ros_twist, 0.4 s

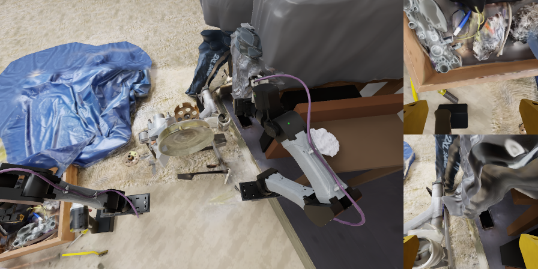R 272 -254 507, 84 0 -55, 0 -100 1, 93. L 36 712 266, 3 13 -99, 100 0 3, 84. Camera -173 -31 1107, 47 -3 -88, -11 -99 -2

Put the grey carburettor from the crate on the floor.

right_twist: {linear: {x: 0.000, y: 0.000, z: 0.000}, angular: {x: 0.00, y: 0.00, z: 0.00}}
right_gripper: {position: 0.093}
left_twist: {linear: {x: -0.093, y: 0.072, z: -0.073}, angular: {x: -0.09, y: 0.02, z: 0.29}}
left_gripper: {position: 0.079}
